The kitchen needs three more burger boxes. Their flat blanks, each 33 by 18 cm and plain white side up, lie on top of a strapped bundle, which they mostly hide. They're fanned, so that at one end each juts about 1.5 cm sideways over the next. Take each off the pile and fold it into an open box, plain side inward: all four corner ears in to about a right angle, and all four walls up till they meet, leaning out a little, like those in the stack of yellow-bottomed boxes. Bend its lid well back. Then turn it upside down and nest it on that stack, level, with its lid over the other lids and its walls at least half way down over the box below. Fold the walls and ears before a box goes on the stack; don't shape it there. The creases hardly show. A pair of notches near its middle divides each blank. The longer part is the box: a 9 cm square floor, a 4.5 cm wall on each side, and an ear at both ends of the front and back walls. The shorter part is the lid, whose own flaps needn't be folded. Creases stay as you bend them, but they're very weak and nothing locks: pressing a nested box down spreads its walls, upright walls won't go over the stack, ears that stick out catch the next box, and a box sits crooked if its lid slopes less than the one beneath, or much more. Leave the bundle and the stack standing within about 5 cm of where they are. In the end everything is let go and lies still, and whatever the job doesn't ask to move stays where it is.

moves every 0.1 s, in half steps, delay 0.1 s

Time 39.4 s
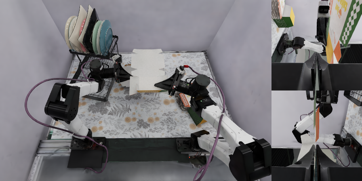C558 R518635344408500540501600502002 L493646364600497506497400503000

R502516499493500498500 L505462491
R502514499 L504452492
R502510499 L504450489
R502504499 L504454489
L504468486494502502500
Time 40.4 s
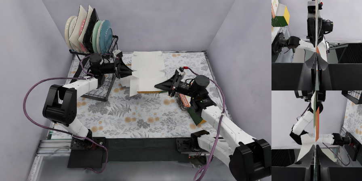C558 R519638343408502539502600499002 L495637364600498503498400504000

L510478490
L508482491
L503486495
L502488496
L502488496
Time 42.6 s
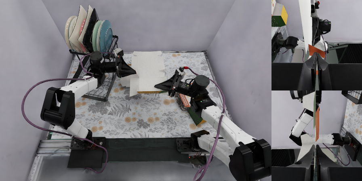C558 R519638343408502539502600499002 L497633363600498504498400503000

L506494495
L506498498
hold
hold
hold
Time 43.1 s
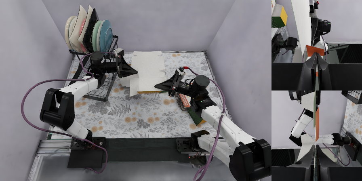C558 R519638343408502539502600499002 L498633362600498505498400502000

hold
L490496498
L482496497
L466496489500496500500
L458500483500492500500
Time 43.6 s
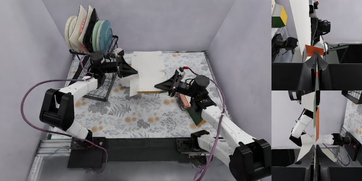C558 R519638343408502539502600499002 L498632362600498505498400502000

L454506481498490501500
L461516480496492501516
L469524484494494502516
L473530489491496502514
L474528490491496502500
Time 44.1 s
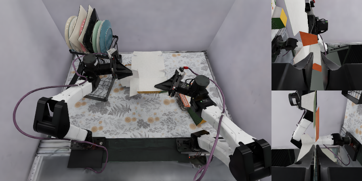C558 R519638343408502539502600499002 L492630359599497511498400499015

L476524489493496501500
L476522486494496502500
L476522486496496501500
L480520491
L485522494
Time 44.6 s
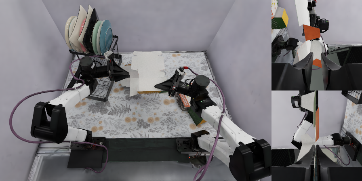C558 R519638343408502539502600499002 L488631357599498514498400500016

L490522498
L493520498
L493518498
L494516499
L496508498
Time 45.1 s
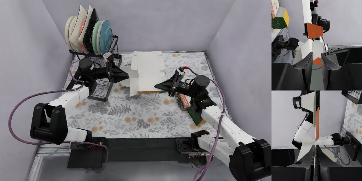C558 R519638343408502539502600499002 L487633357599498516498400502016

L499504498
hold
hold
hold
hold
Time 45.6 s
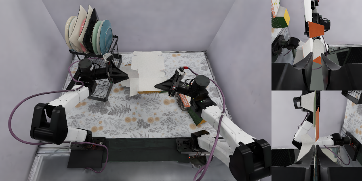C558 R519638343408502539502600499002 L487633356599498515498400501016

hold
L495512484496488501514
L491522466496478501514
L492530445497468500527
L498520437503458500517
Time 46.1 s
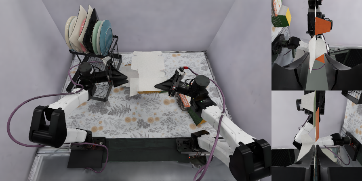C558 R519638343408502539502600499002 L486637353598499519498400504031

L528508455503460500512
L554504474500466500500
L548504505497474503500
L544512526494476505494
L540510530495478504494
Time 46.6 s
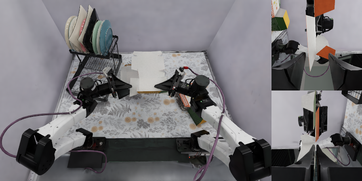C558 R519638343408502539502600499002 L492637341595497531496400501045

L543504524498482504494
L538494515503488503500
L529482517506490501494
L524474520507490499493
L527470517507492499494
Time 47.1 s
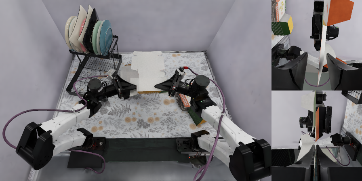C558 R519638343408502539502600499002 L498641343593502537499400506036

L526468513509494498500
L526470510509496498500
L520470512509496498500
L517470512509496498494
L516470510509496498494
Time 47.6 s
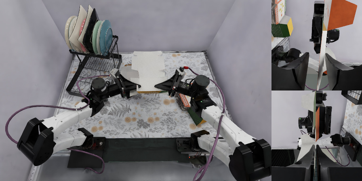C558 R519638344408502540502600499002 L502641344592502539500400507032

L515470509509496498489
L513474507509498498489
L511476507509498498489
L509480505507498499490
L508484504506498501491
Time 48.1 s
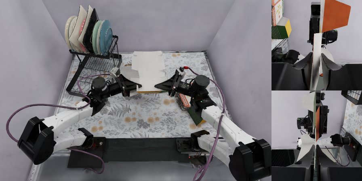C558 R519638344408502540502600499002 L503639345592500539498400505015

L508486504504498502493
L507492505504498502495
L505496503503500503495
hold
hold
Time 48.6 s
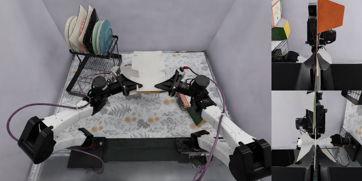C558 R519638344408502540502600499002 L504637345592499540498400502002

hold
hold
L500502500500500500504
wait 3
R500500500500500500540
R500500500500500500540
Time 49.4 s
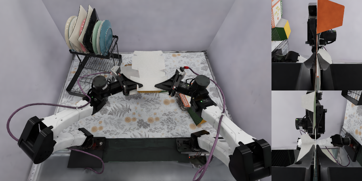C558 R519637344408502540502600499005 L504637346592500540499400502002

R500500500500500500534
R501500502500502500505 L497492497
R501500502 L497488497
R501500502 L497488497
R501502502 L497490497
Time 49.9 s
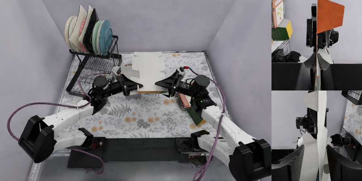C558 R519637344408502540502600499043 L504639346592502540500400503002

R501500502 L497490497
R505510496500498500500 L497490497
R511520491498494501500 L497490497
R531524485498496501500 L491490502
R548528479498498501500 L483494508
R565522476498506501500 L475498517
R571514471500510500500 L469502522
R563512472498512501500 L468502524
